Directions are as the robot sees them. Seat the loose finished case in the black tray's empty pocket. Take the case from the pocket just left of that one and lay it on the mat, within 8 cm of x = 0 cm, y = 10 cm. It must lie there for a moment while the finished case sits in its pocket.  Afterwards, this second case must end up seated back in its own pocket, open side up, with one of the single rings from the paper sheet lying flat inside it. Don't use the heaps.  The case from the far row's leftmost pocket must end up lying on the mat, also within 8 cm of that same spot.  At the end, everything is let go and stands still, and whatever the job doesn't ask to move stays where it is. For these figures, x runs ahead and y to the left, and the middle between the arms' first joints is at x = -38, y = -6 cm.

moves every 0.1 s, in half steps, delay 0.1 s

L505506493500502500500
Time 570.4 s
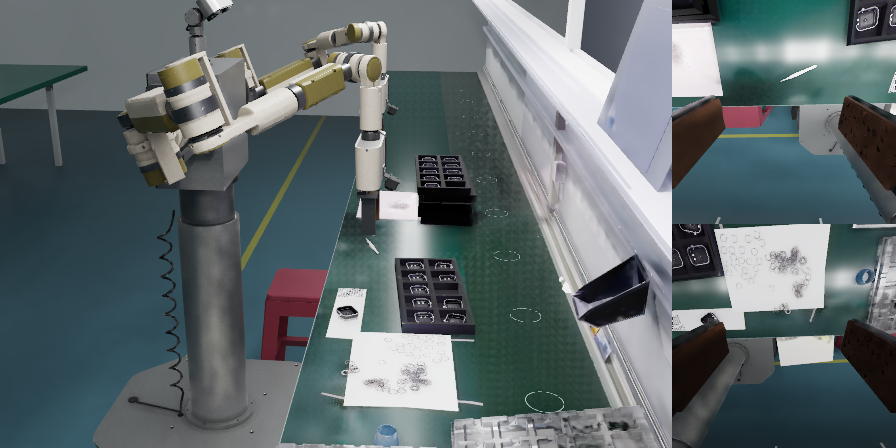C520 R518633613501600498488498401084 L530636801499600502487502401084

R502500504 L522524482504506498500
R502500504 L538548458506516497500
L549574429506524495500
L550600398506532495500
L541620373506540495500
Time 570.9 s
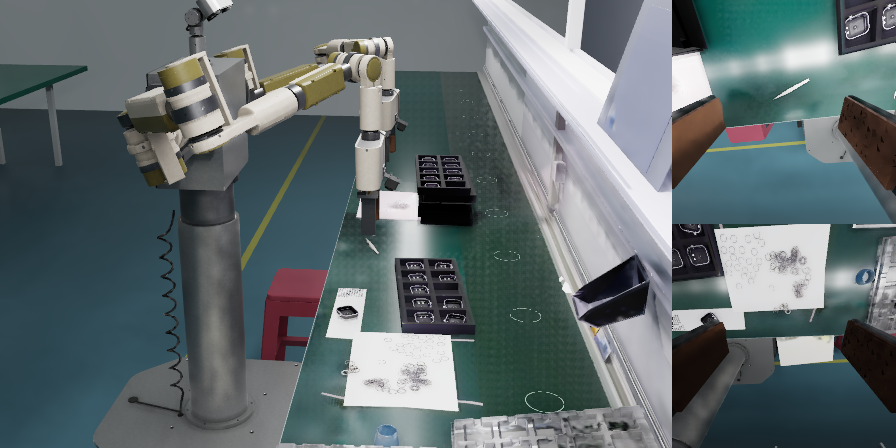C520 R518633613501600498488498401084 L538647787504600505472506404084

L524636343503546494500
L502646321497548494500
L471646298491552495500
L440638291489552495500
L414622290485550495500
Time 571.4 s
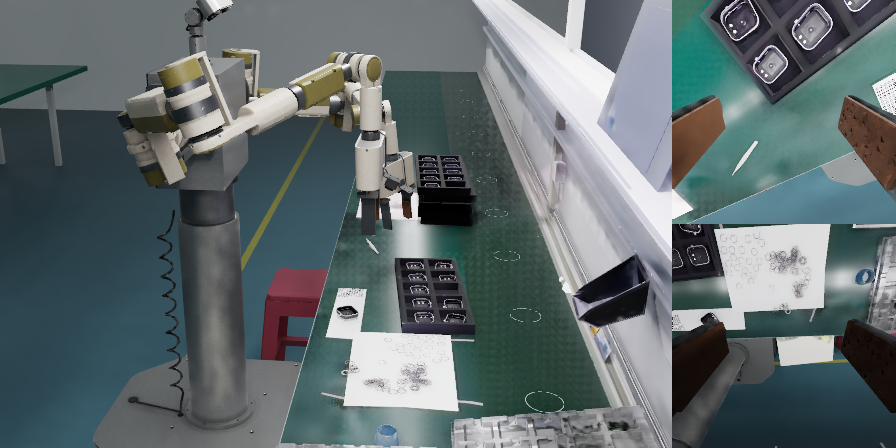C520 R518633613501600498488498401084 L540682740513599498433507426084

L395598296482546498500
L389572322482538498500
L398548348484532498500
L421530392488522499500
L450518439492512501500
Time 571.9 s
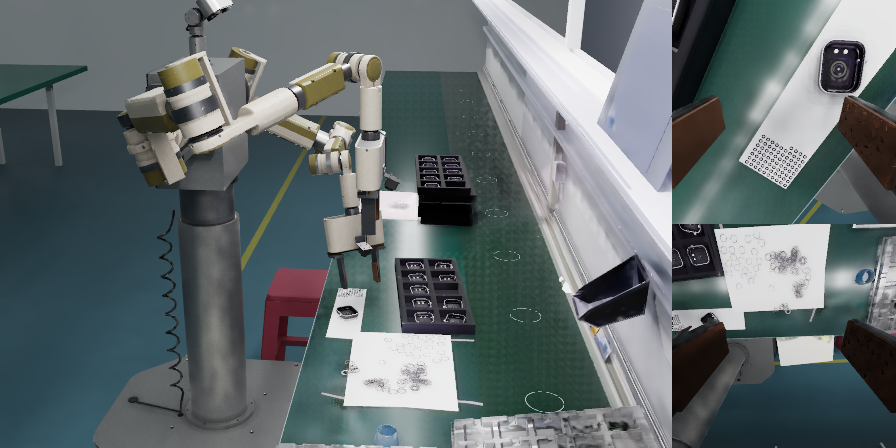C520 R518633613501600498488498401084 L513702691512597477410500456084

L482508482
L502506504
L507506507
L507504507
L507504507
L507506507
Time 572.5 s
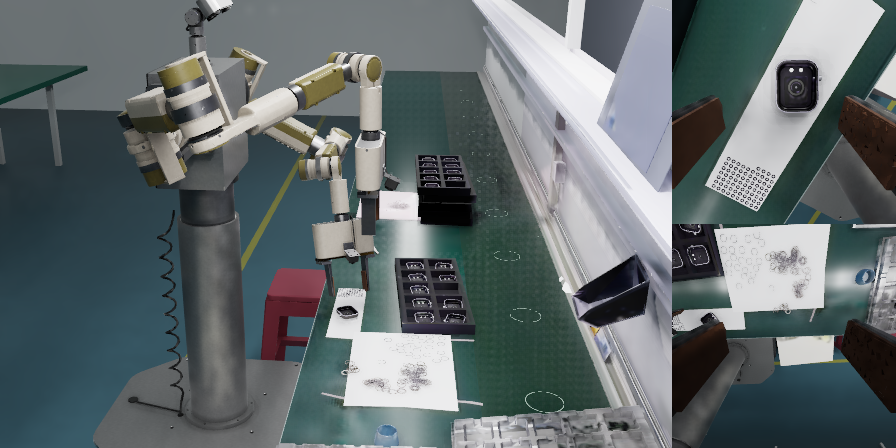C520 R518633613501600498488498401084 L508703685510596474409498459084

L502504504
hold
hold
hold
L503506494500500498460
L505510485500500500460
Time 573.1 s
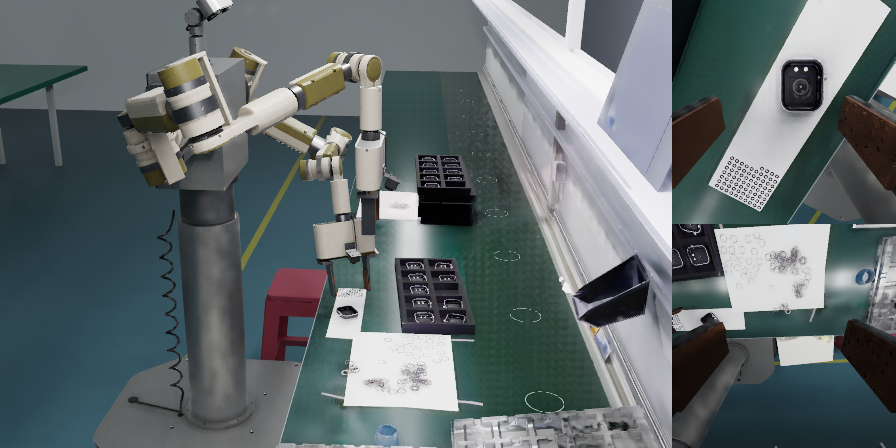C520 R518633613501600498488498401084 L509703686511596474409499459074

L503508488500500500460
L503508492500500500467
L501512492500500500483
L501512492500500500495
L501510492
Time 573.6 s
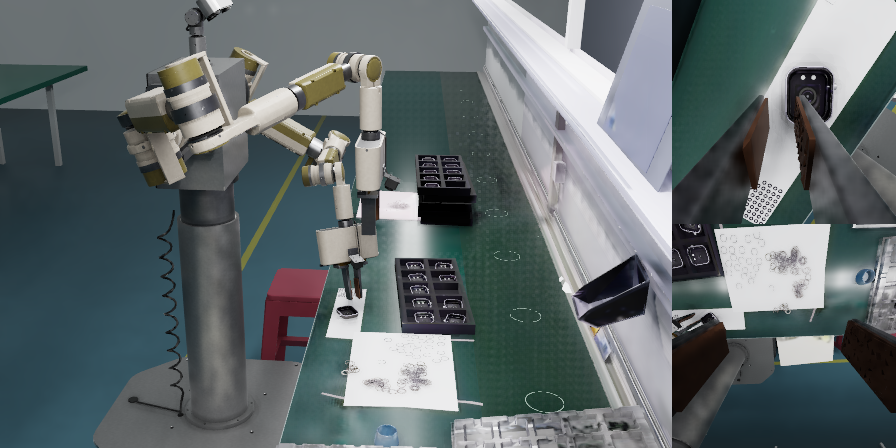C520 R518633613501600498488498401084 L511706684511596474409500458018

L501510494
L502510496
L502508496
L500508496
L500508498
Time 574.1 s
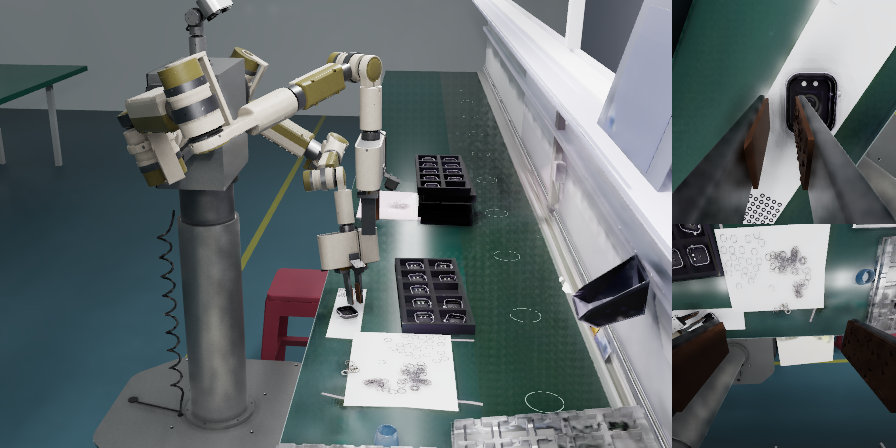C520 R518633613501600498488498401084 L511708682511596474409499458017

L500508498
L500506498
L500504498
L500506498
L500506498
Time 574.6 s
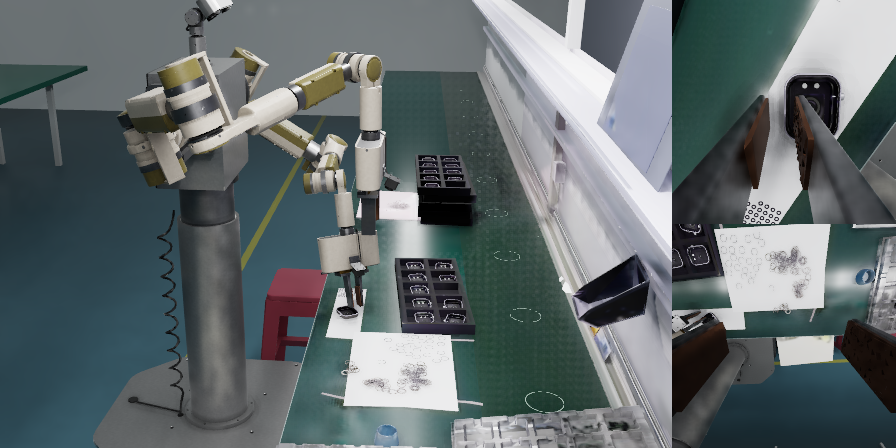C520 R518633613501600498488498401084 L512710682511596474409499458017

L500504498
L500504498
L500504498
L500506498
L500506500
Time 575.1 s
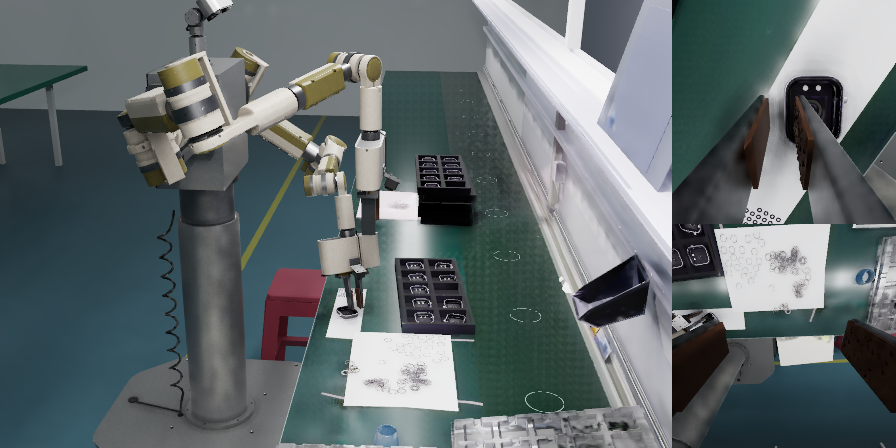C520 R518633613501600498488498401084 L512711681511596474409499458017

L500504500
L500504498
L500504498
L500504500
hold
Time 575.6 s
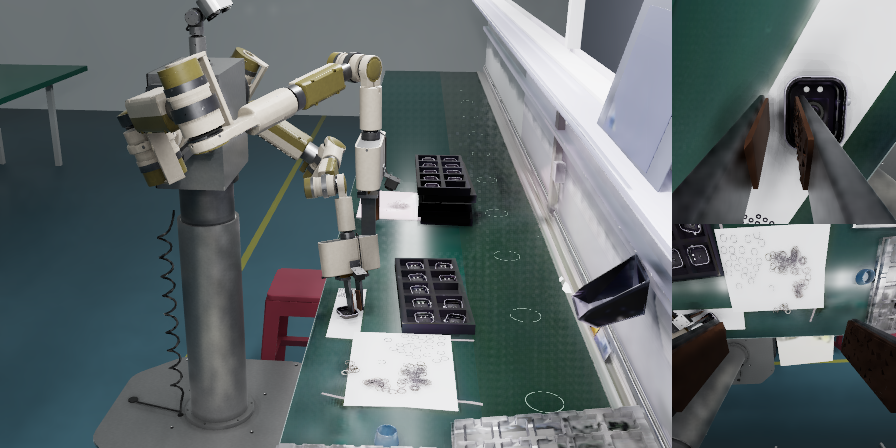C520 R518633613501600498488498401084 L512712681511596474409499458017

hold
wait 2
L500502500500500500483
L500500498500500500483
hold
hold
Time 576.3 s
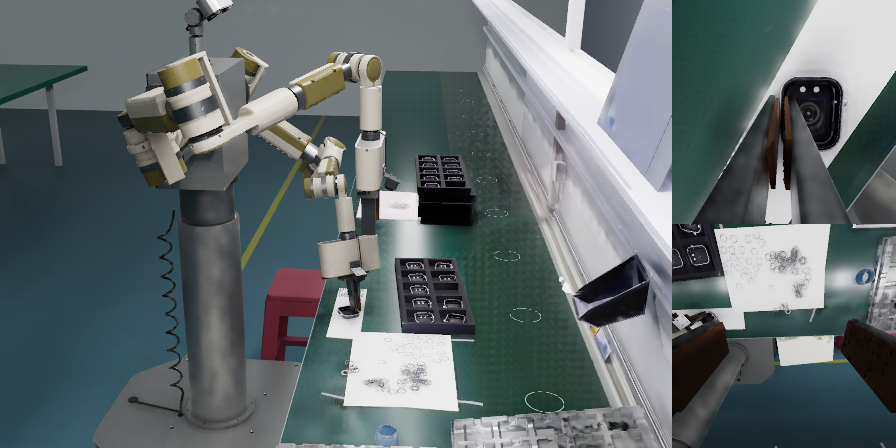C520 R518633613501600498488498401084 L512713681511596474409499459003

hold
L498488502
L497478506
L499474508
L499474506
L499474506
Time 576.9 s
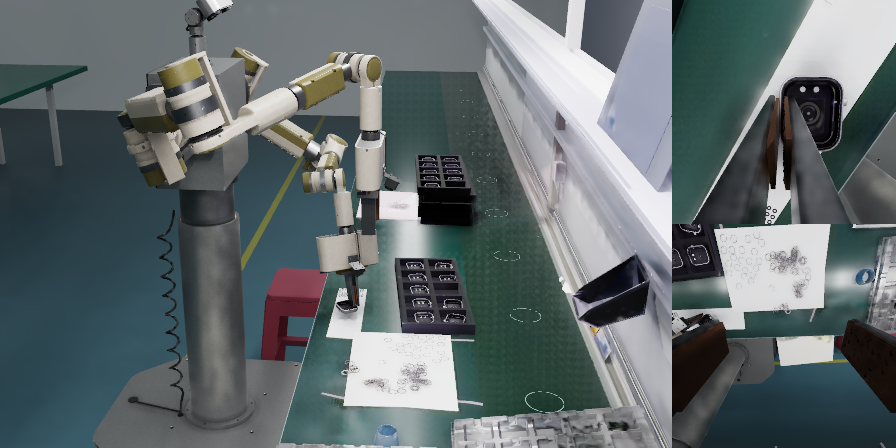C520 R518633613501600498488498401084 L511709681511596474409499459003

L498482504
L498482504
L497476506
L499474508
L499474508
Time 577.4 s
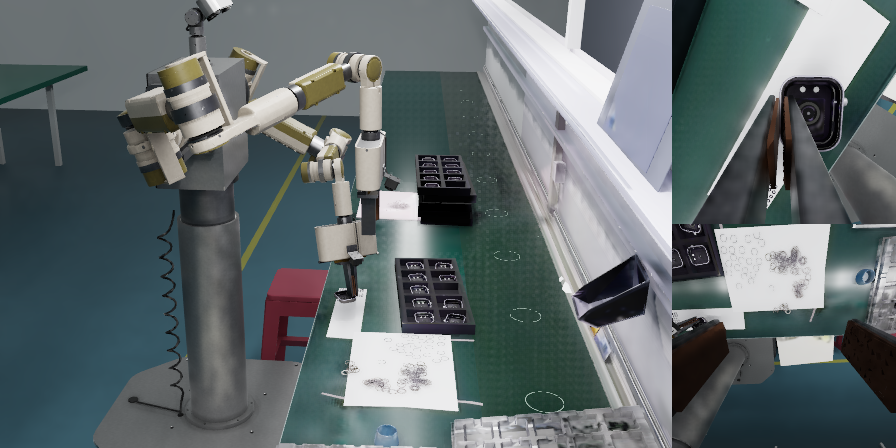C520 R518633613501600498488498401084 L510703683511596474409499459003

L499474506
L500484504
L500484504
L497476506
L497472506
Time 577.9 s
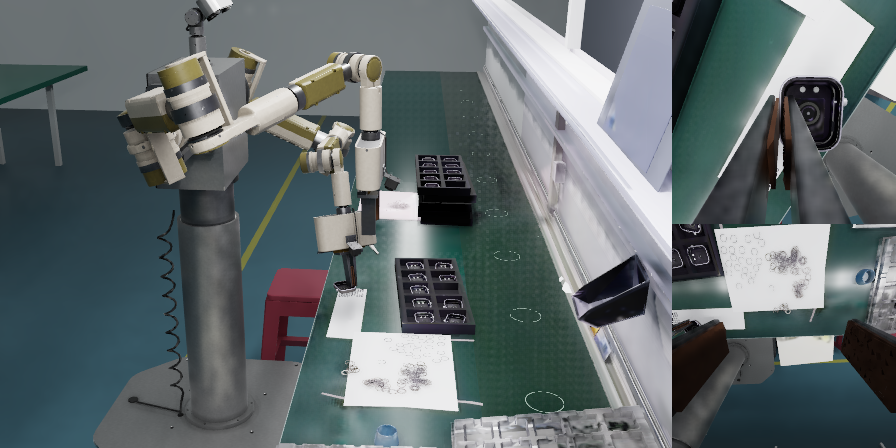C520 R518633613501600498488498401084 L509697685511596474409499459003

L499472506
L499474506
L500484504
L502494502
hold
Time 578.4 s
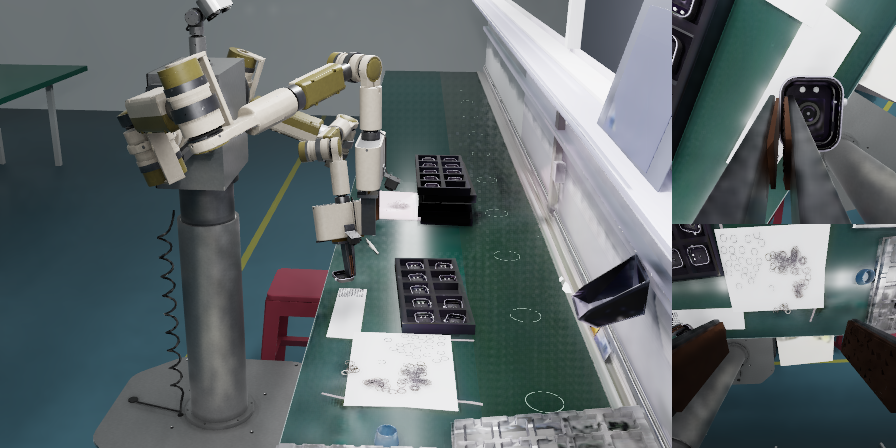C520 R518633613501600498488498401084 L509691686511596474409499459003

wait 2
L502502500
L512506503502502500498
L525512506504506502498
L537516506506508501498
L547518509506510501498
L555520510506512501498
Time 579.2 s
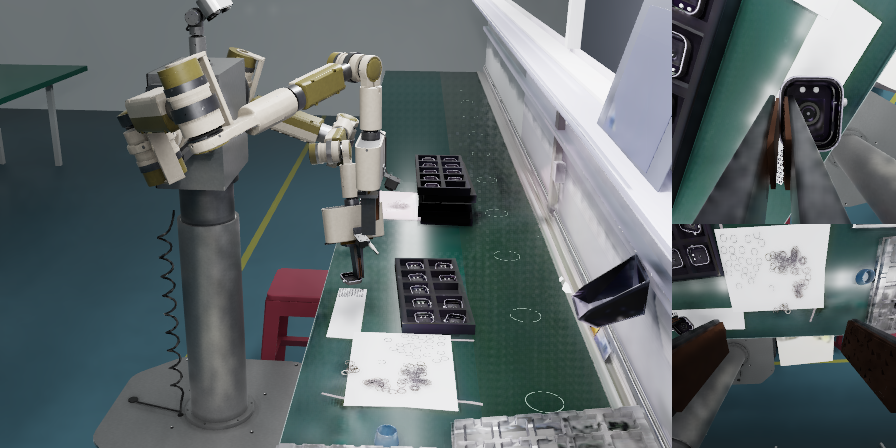C520 R518633613501600498488498401084 L515694688509597477407500464003

L564522516506514503498
L570522519506514503498
L576522520504514504498
L579520522502514504498
L583516526500514504498
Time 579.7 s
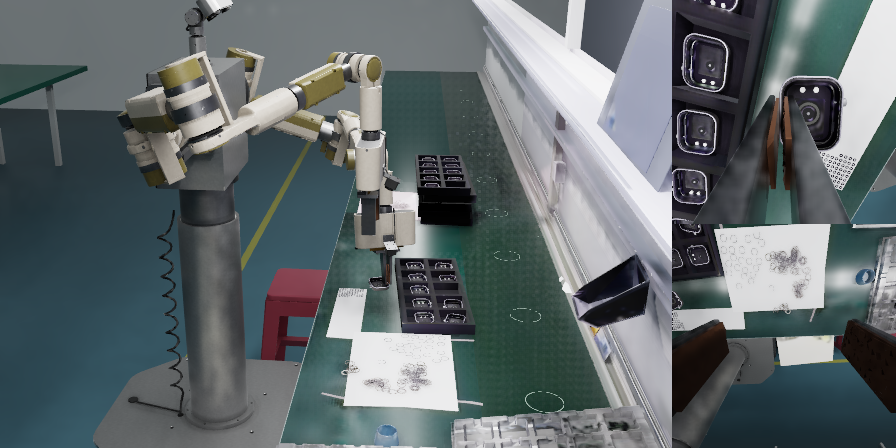C520 R518633613501600498488498401084 L533700693503598481403499478003

L583514528498514502498
L583510530498514502498
L577506530496514502498
L579504530496512498498
L573502531496510498498
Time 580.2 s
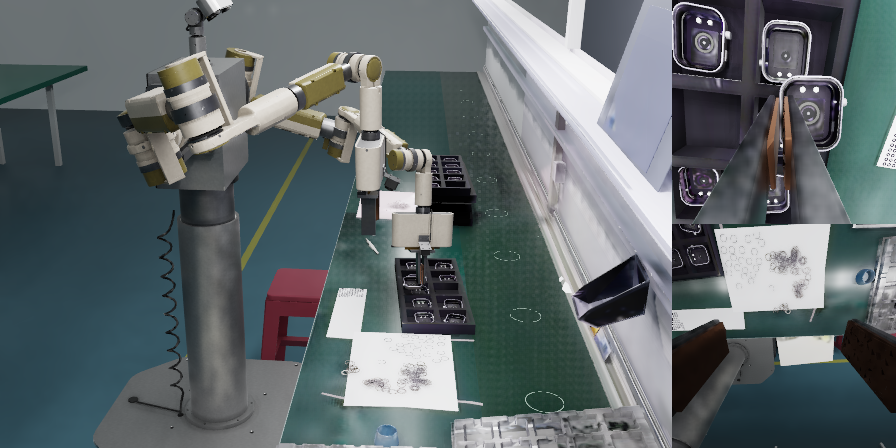C520 R518633613501600498488498401084 L555702700498598479400496493003

L567498529494510499498
L559496526494510497498
L551496525494506497498
L540496520496506496498
L532498515
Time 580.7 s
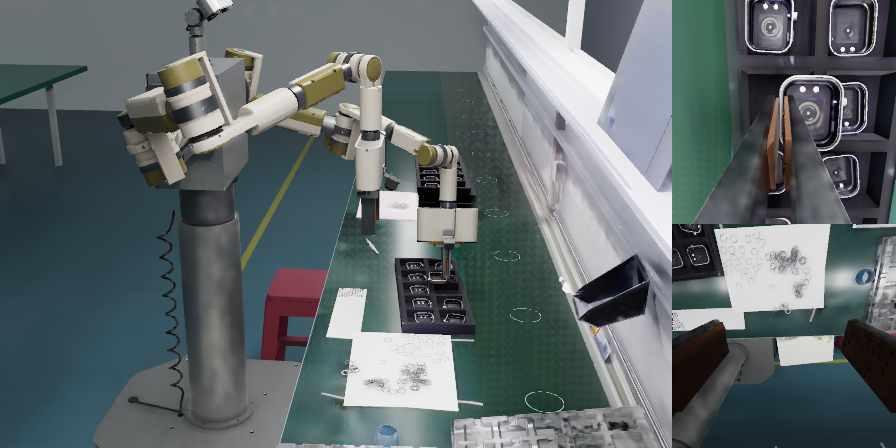C520 R518633613501600498488498401084 L571702707498596473400499503003

L517498508498502498498
L506500501
L502500502
hold
hold
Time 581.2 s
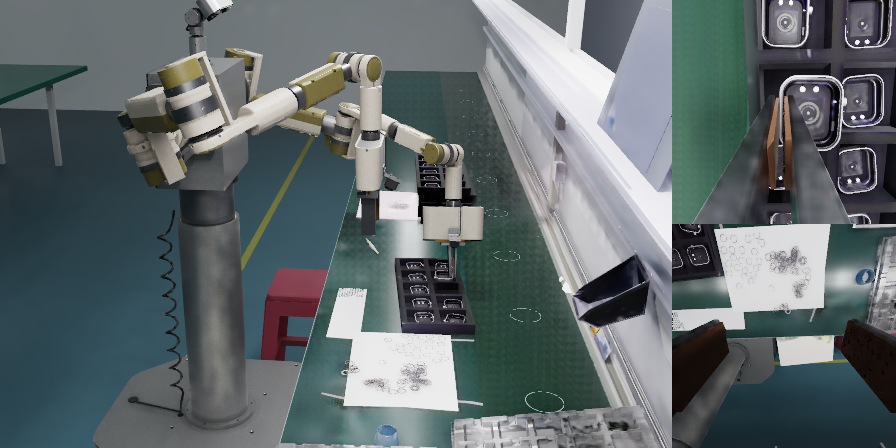C520 R518633613501600498488498401084 L574701707499596472400500504003

hold
L502510496
L503528486500498500498
L505530485
L497516488
L497502494
hold
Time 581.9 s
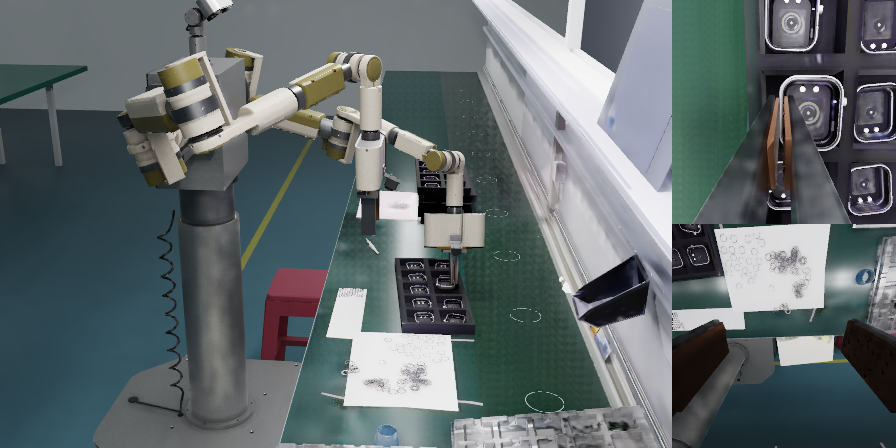C520 R518633613501600498488498401084 L575705705499596472400500503003

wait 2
L502502502
hold
L500502500
L500504500
hold
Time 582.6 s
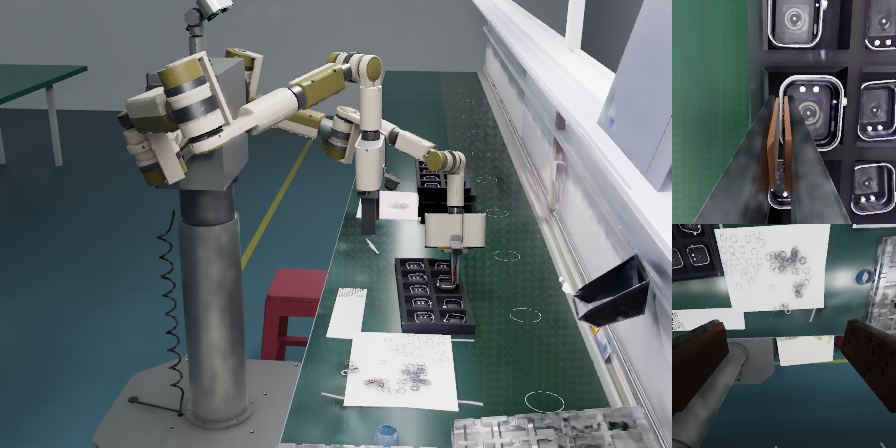C520 R518633613501600498488498401084 L575706706499596472400500503003

L502504500
L502506500
L500508500
L500510500
L500508500
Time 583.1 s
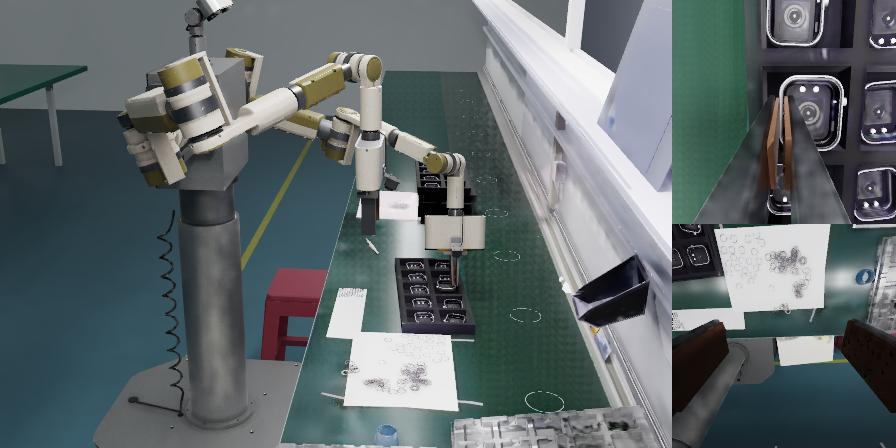C520 R518633613501600498488498401084 L575707706499596472400500503003

L500508500
L500506500
L500506500
L500506502
L500506500
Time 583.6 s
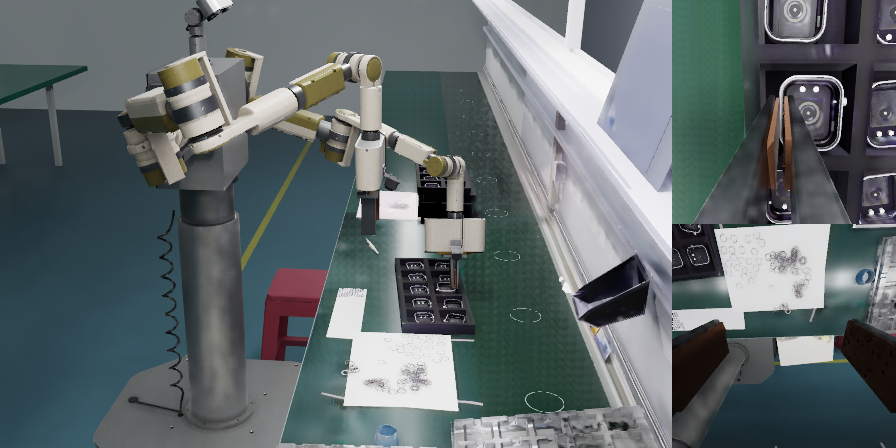C520 R518633613501600498488498401084 L575709705499596472400500503003

L500506500
L500504500
L500504500
L500506500
L502506500
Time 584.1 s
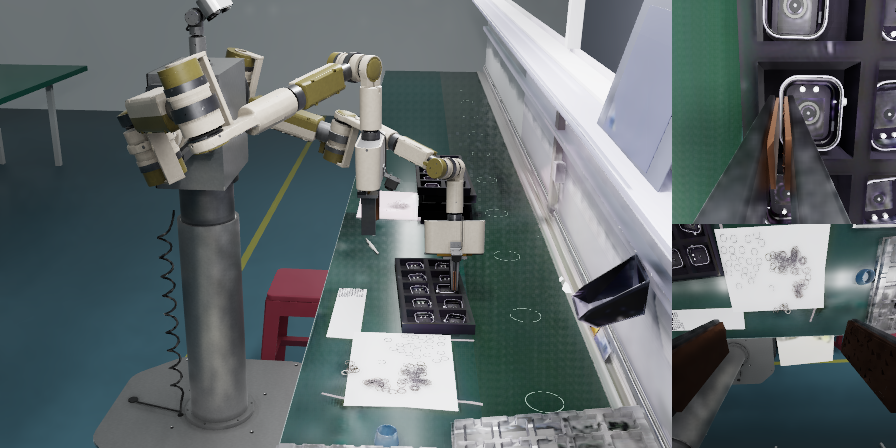C520 R518633613501600498488498401084 L575710705499596472400500503003

L502506500
L500504500
L500504502
hold
hold
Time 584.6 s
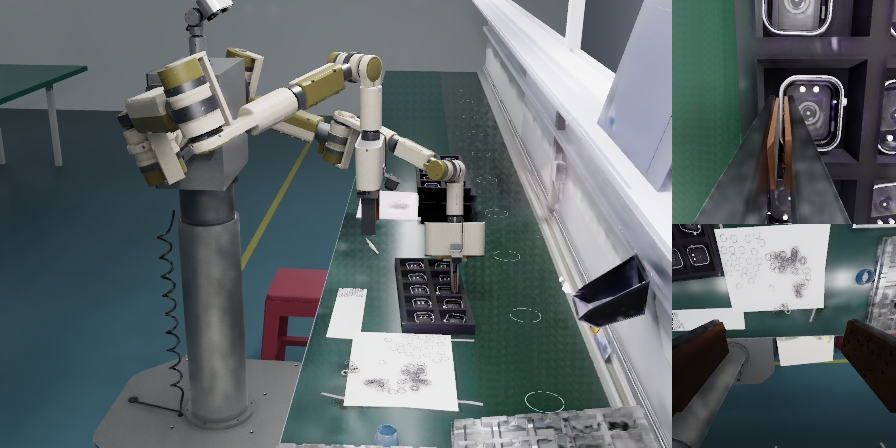C520 R518633613501600498488498401084 L575711706499596472400500503003

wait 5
L500500500500498500514
L500500500500498500507
hold
hold
hold
hold
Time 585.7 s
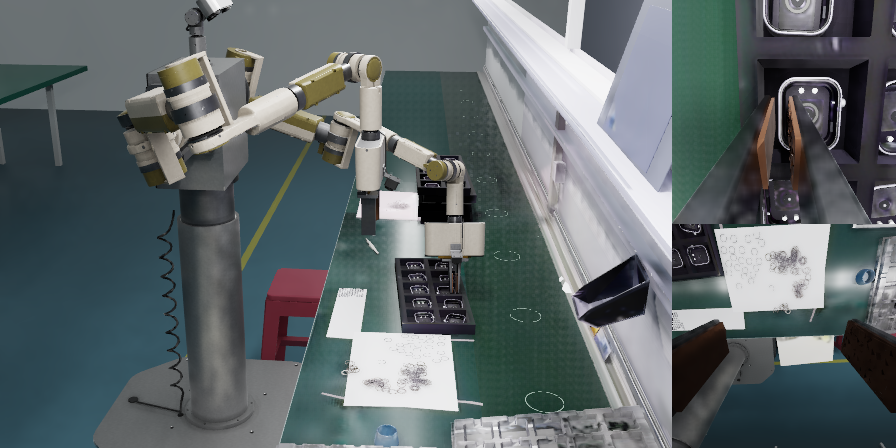C520 R518633613501600498488498401084 L575711705500596472400500502009

hold
L498490502
L499478506
L501476508
L503472510
L501472510
L503480508
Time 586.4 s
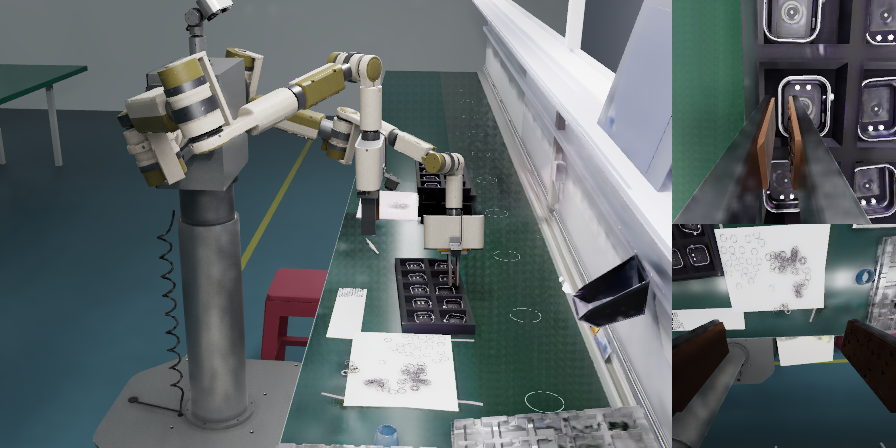C520 R518633613501600498488498401084 L575706707499596472400500502009

L502492504
hold
hold
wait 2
L488504521510500503500
L467508574533496505500
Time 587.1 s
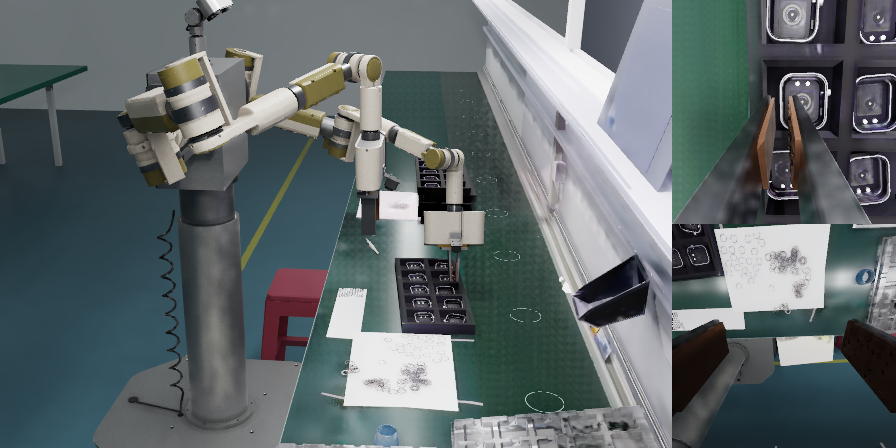C520 R518633613501600498488498401084 L574705708499596473400499502009

L461502611546490501500
L473496589536492496500
L494496539514496497500
L501500506
hold
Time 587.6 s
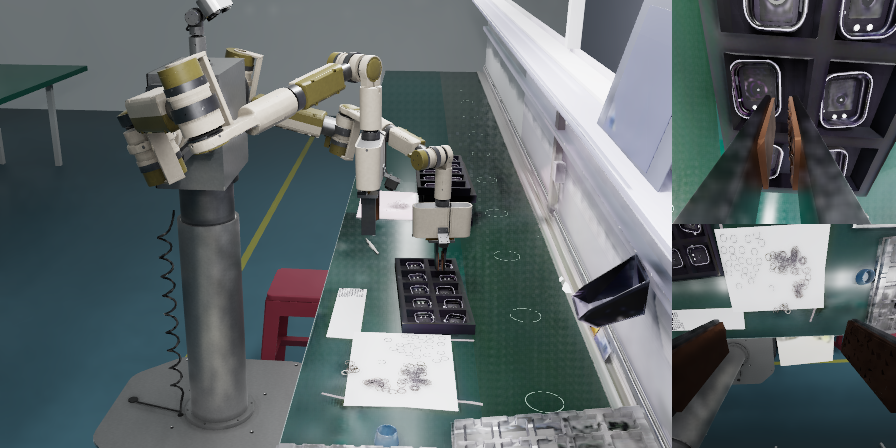C520 R518633613501600498488498401084 L568704726500600499400500497009

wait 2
L501502494500500500507
L503506488502502500507
L503506490
L501506490
L501508490
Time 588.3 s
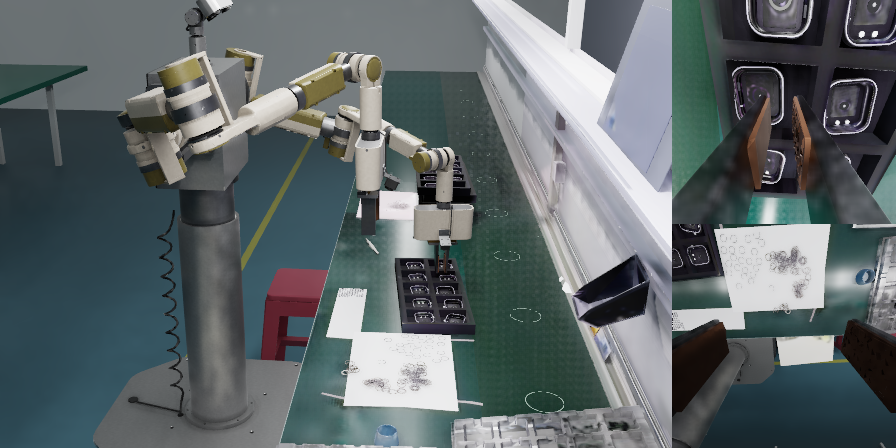C520 R518633613501600498488498401084 L569705725500600500400500496015

L499508490
L499508494
L502510496
L500510496
L500506498
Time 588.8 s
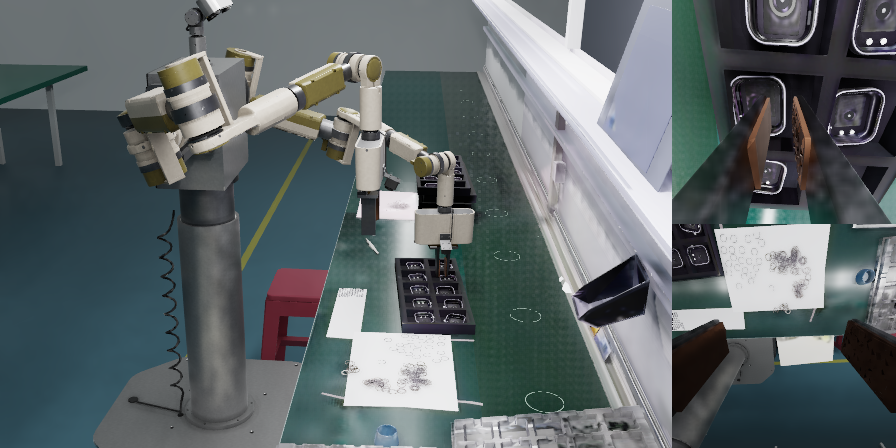C520 R518633613501600498488498401084 L569708723500600500400500496015

L500506500
L500506500
L500506498
L500506498
L500506500
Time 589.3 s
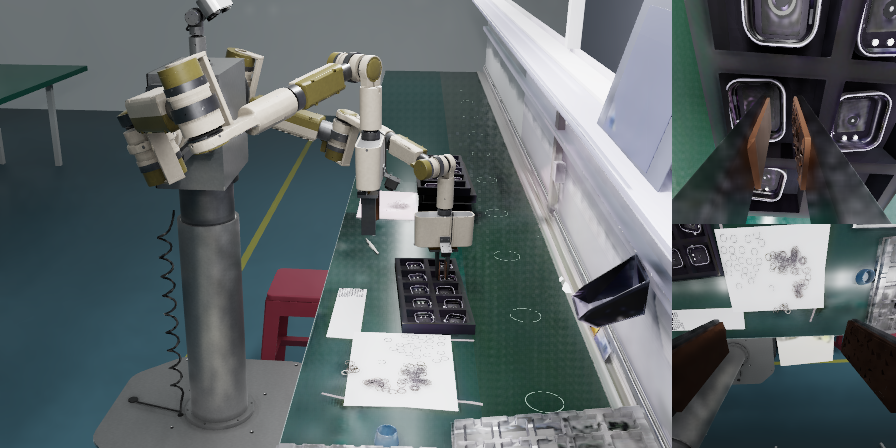C520 R518633613501600498488498401084 L569709723500600500400500496015

L500504500
L500504500
L500504500
L500504500
L500506498
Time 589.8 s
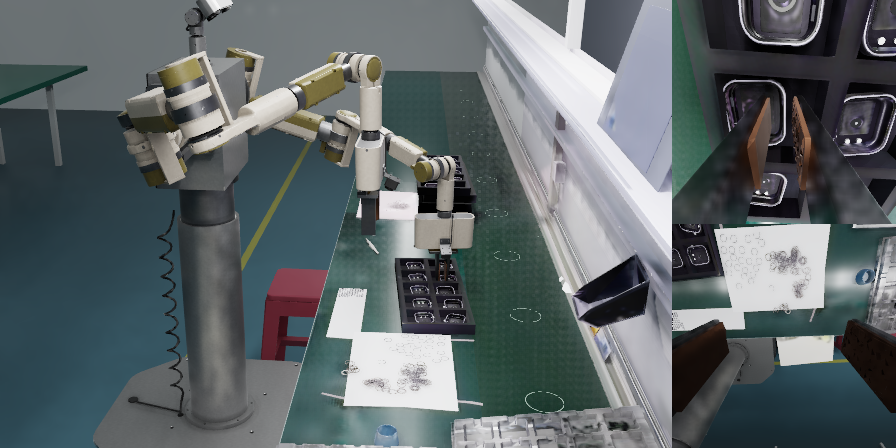C520 R518633613501600498488498401084 L569711723500600500400500496015

L498506500
L498504500
L500504500
L500504500
L500504500
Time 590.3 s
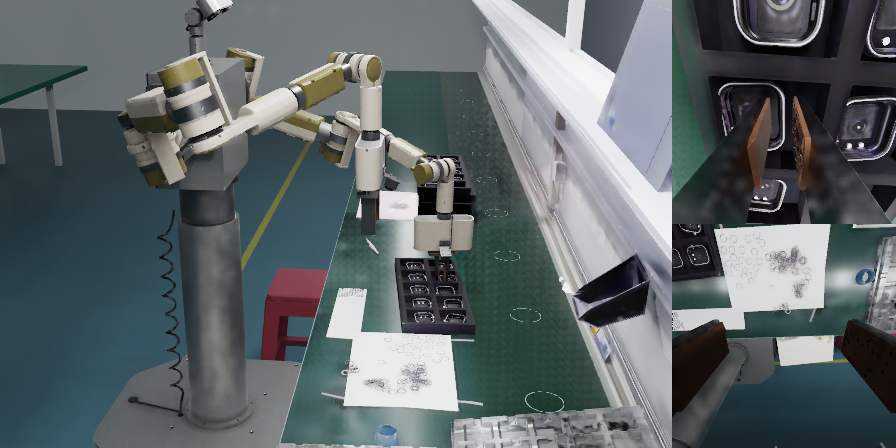C520 R518633613501600498488498401084 L569712723500600500400500496015

hold
hold
hold
hold
L500500500498500500485
L500500500498500500485
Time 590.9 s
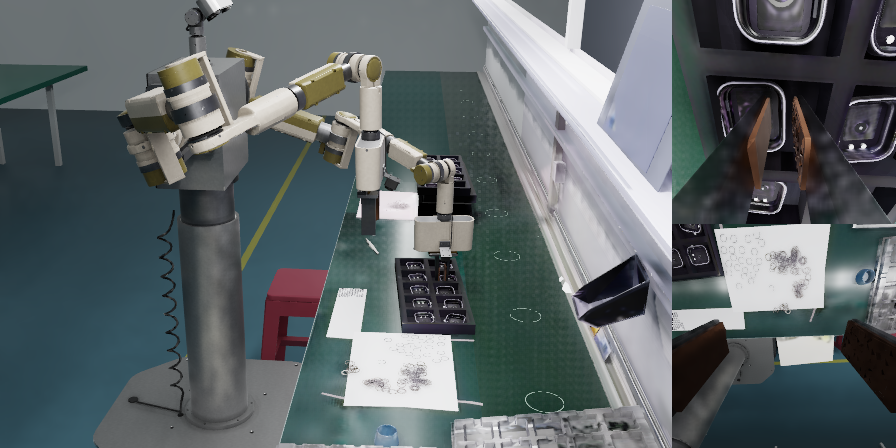C520 R518633613501600498488498401084 L569712723500600500400500496009

hold
hold
hold
L500488500
L500476500
L500472500
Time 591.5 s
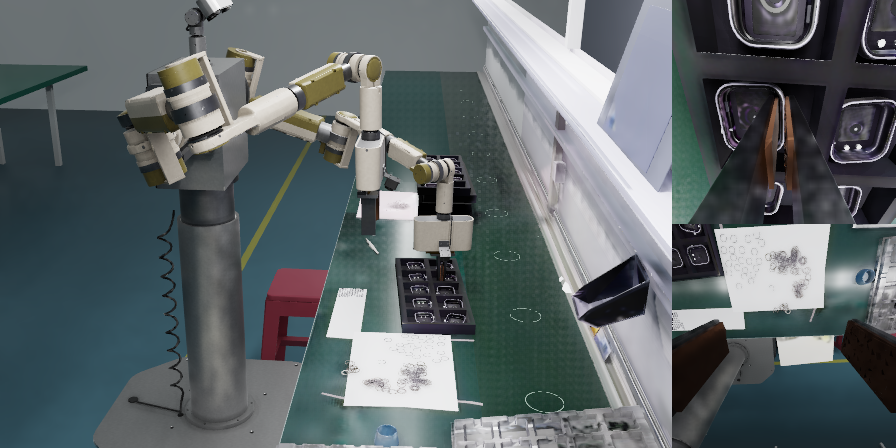C520 R518633613501600498488498401084 L569711723500600499400500497004

L500472500
L502480500
L502480500
L500474500
L502472500
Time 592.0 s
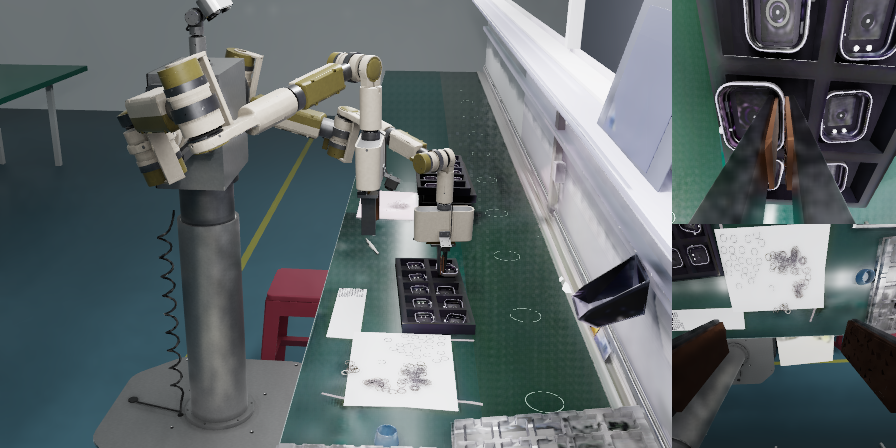C520 R518633613501600498488498401084 L569705723500600499400500497004

L502472500
L500480500
L500492500
hold
hold
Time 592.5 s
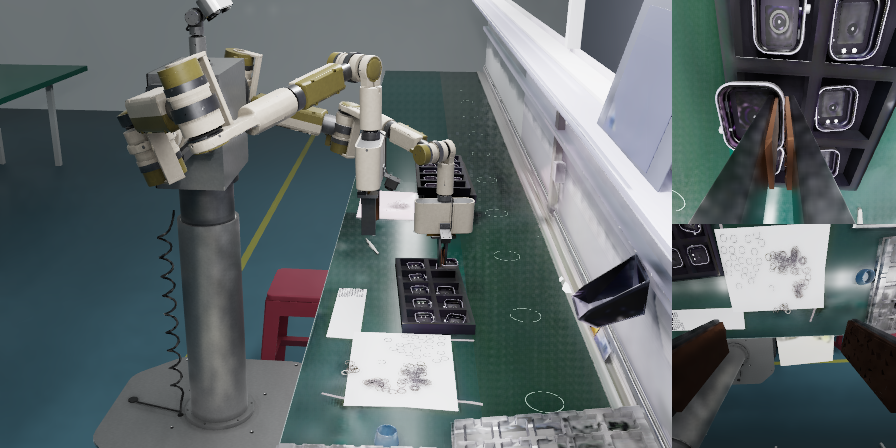C520 R518633613501600498488498401084 L569700723500600499400500497004

hold
L496502500
L484506504502502500497
L469510507
L453512509502504502497
L437514512502506504497
L425514518502506502497
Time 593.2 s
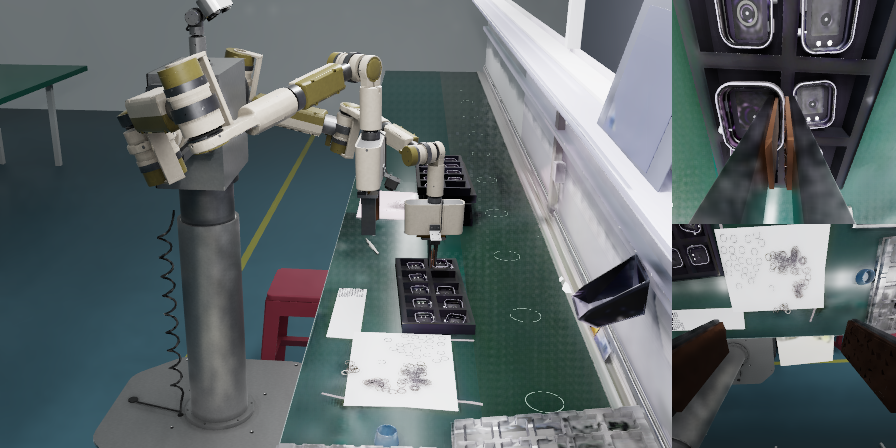C520 R518633613501600498488498401084 L561701724499600501400499499004

L416514525502506500497
L404510528500506500497
L403506532500506502497
L399500532500508500497
L401496534
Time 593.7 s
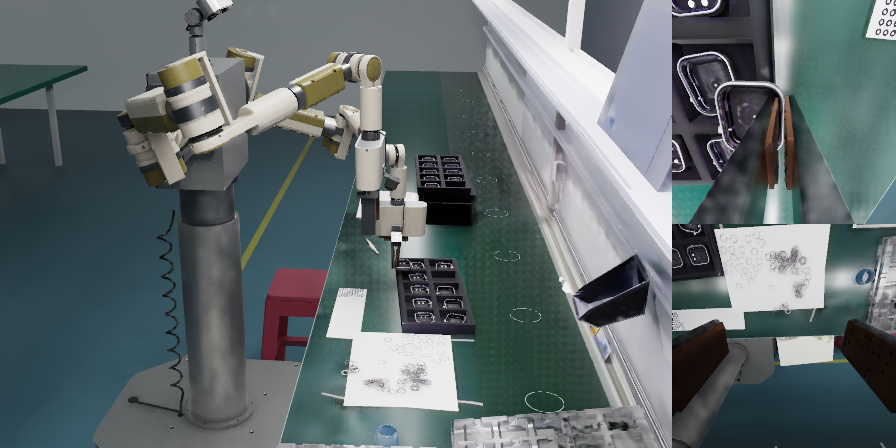C520 R518633613501600498488498401084 L536704731499600502400499505004

L405494534498504500497
L415492531496506500497
L430490527
L446492524498502498497
L471496513
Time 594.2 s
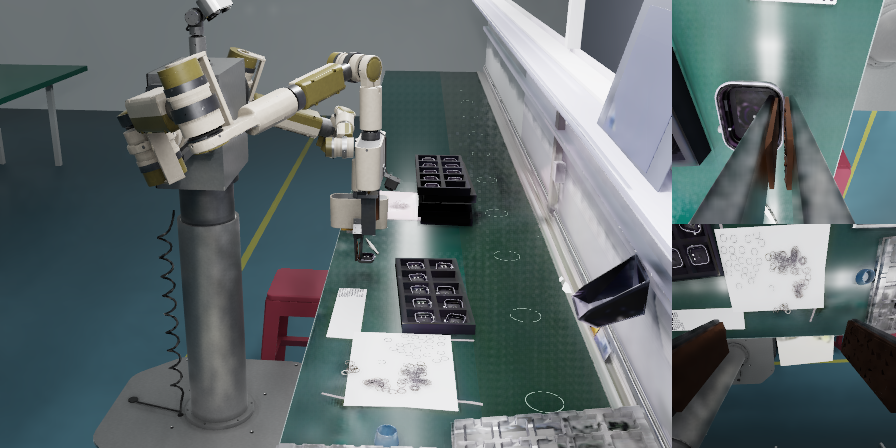C520 R518633613501600498488498401084 L513702738499600500400499508004

L488498505
hold
hold
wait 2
L499508494
L499516488
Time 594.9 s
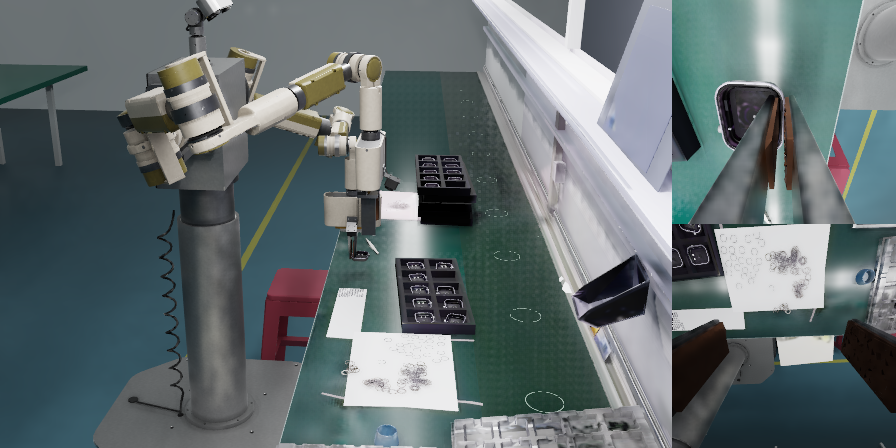C520 R518633613501600498488498401084 L511702740500600500400500508004

L499512490
L497512492500498502497
L497516494
L499516494
L499514494
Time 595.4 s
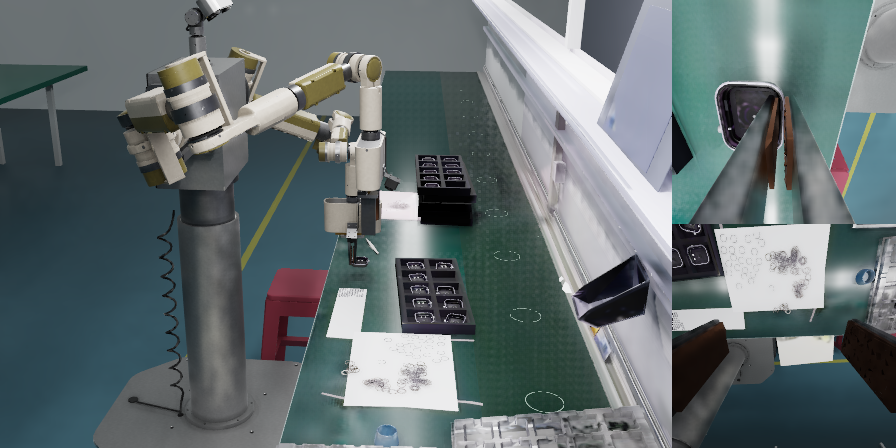C520 R518633613501600498488498401084 L511705738499600500400499507004

L500514496
L498514498
L498512498
L500510498
L500510498
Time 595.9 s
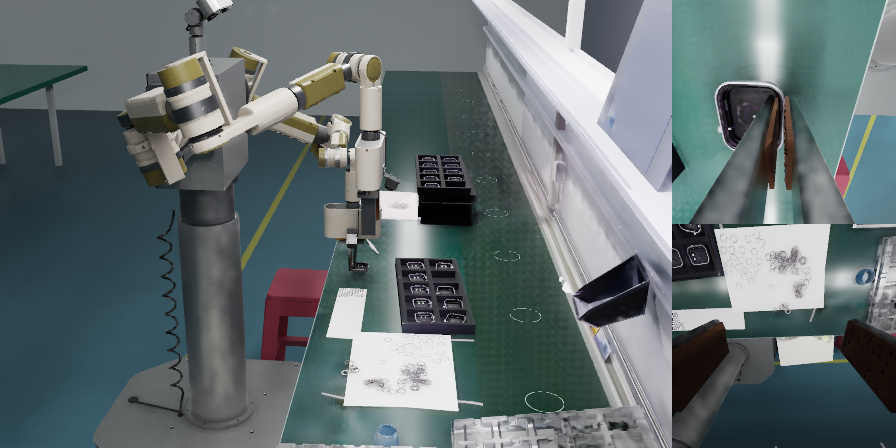C520 R518633613501600498488498401084 L511709737499600500400499507004

L500508498
L498508500
L498506500
L500504500
L500504500
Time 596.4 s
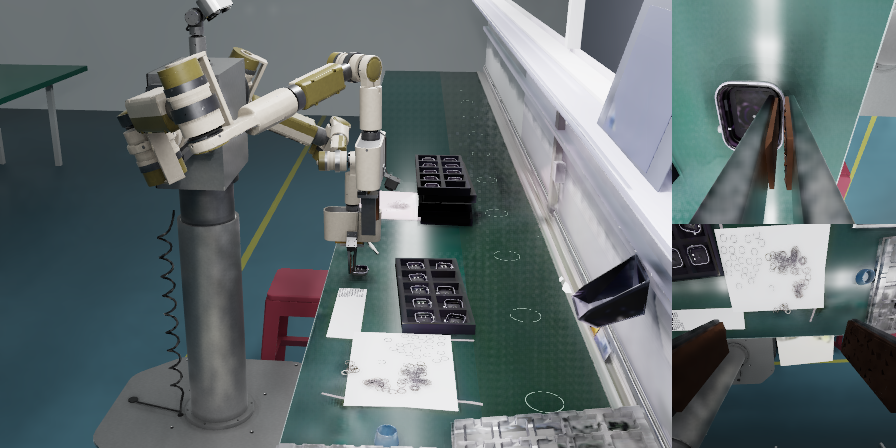C520 R518633613501600498488498401084 L510711737499600500400499507004

L500504500
L500504500
L500506500
L500506498
L500504500
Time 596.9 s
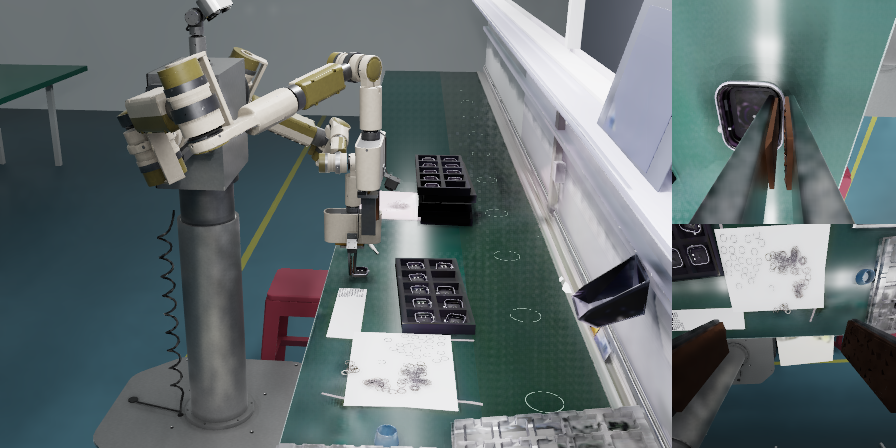C520 R518633613501600498488498401084 L511712737499600500400499507004

L500504500
L500504500
L498506500
L500506500
L500504500
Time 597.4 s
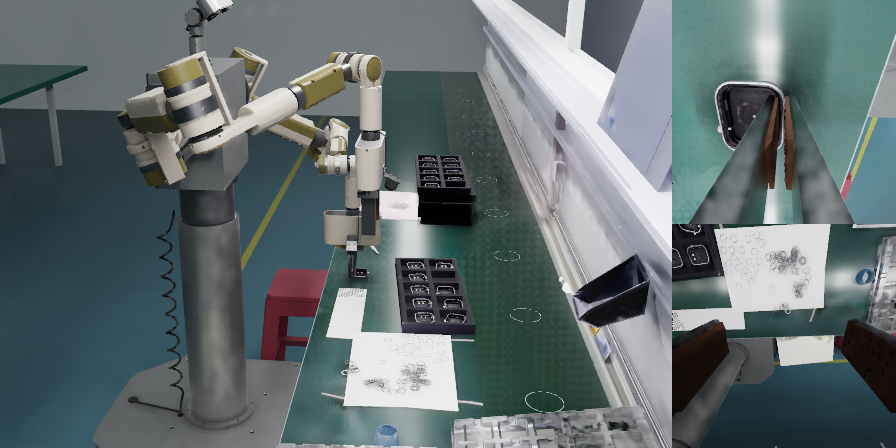C520 R518633613501600498488498401084 L511713737499600500400499507004

L500504500
hold
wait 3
L500500500500500500514
L500500500500500500506
hold
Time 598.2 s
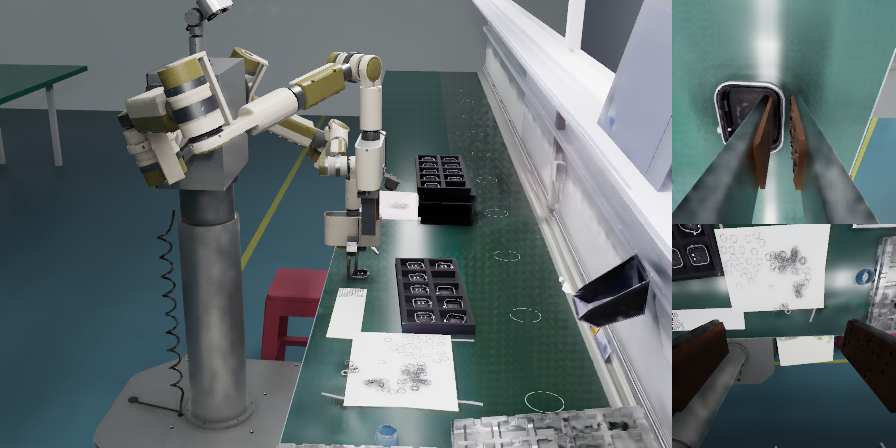C520 R518633613501600498488498401084 L511714737499600500400499507011

hold
hold
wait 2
L500488500
L500476500
L500472500
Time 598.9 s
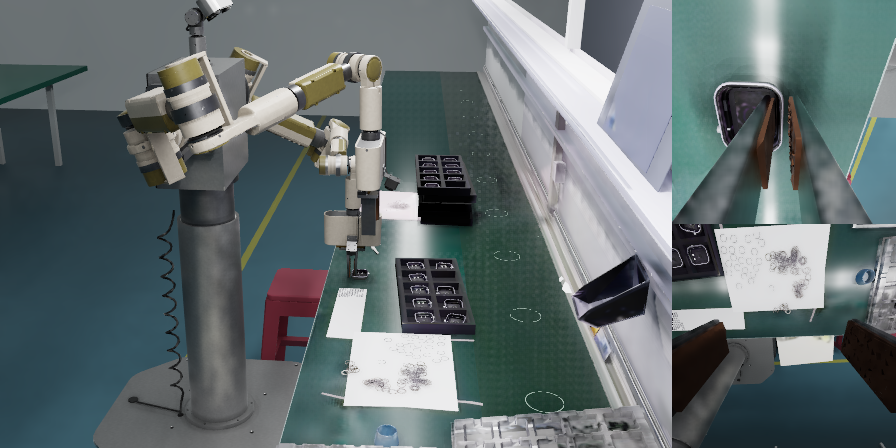C520 R518633613501600498488498401084 L510713737499600500400499507009

L500472500
L502480500
L502480500
L500474500
L500472500
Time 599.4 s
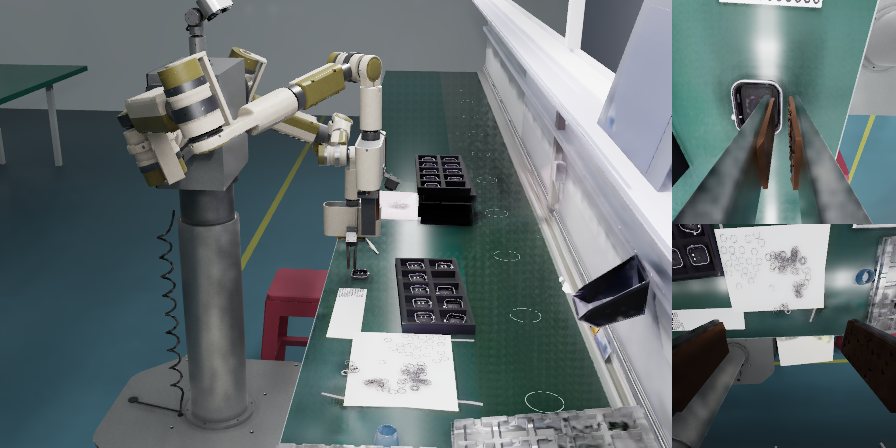C520 R518633613501600498488498401084 L510706736499600500400499507009

L502472500
L502480500
L502492500
hold
hold
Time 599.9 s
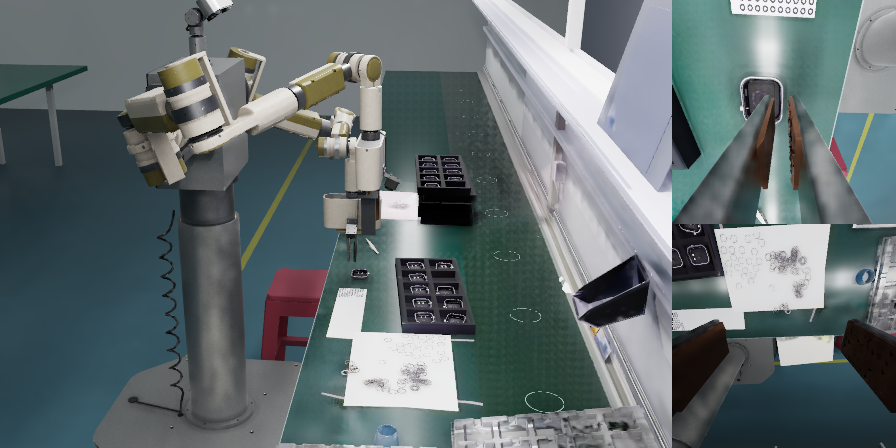C520 R518633613501600498488498401084 L510701736499600500400499507009

hold
L510502501
L534506501
L567512503502504500500
L595516508504506502500
L614516513502504502500
L627512521500504500500
